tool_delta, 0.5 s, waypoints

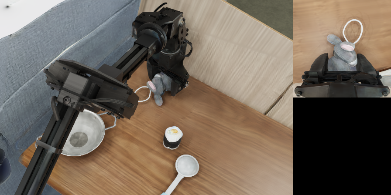R 38 621 510, 0 100 -1, -72 0 69, 51. Camera 641, 0 80 60, 100 0 0

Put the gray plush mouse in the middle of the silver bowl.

R500501500500500501477
